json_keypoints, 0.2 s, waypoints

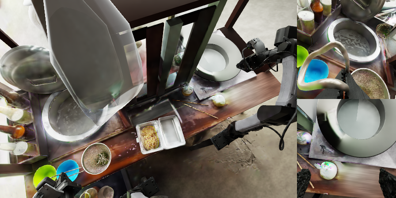R 275 -480 305, 48 -2 -88, 1 -100 3, 94. L 238 500 295, 86 5 -51, 20 -95 25, 3. Camera 112 190 958, 33 -19 -92, -50 -87 0
{"right": {"points": [217.9, -477.8, 410.8, 274.5, -423.2, 303.7, 275.5, -537.1, 306.8]}, "left": {"points": [134.4, 493.8, 356.2, 240.1, 489.0, 298.4, 235.3, 511.0, 292.5]}}

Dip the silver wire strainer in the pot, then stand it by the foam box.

{"right": {"points": [217.9, -477.8, 410.8, 274.5, -423.1, 303.8, 275.5, -537.1, 306.8]}, "left": {"points": [134.6, 494.0, 356.9, 240.4, 489.9, 299.6, 236.5, 508.8, 294.6]}}
